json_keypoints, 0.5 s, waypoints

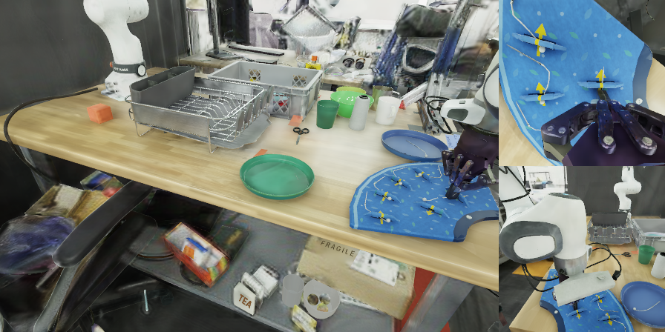R 422 -119 25, 0 2 -100, -95 30 0, 1. Camera 179 524 414, 75 -38 -54, -44 -90 2
{"arm": {"points": [421.9, -121.4, 144.9, 432.3, -122.7, 24.9, 412.1, -116.2, 25.0]}}

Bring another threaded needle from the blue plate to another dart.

{"arm": {"points": [423.3, -123.8, 145.1, 432.9, -124.6, 25.1, 413.8, -118.7, 25.2]}}
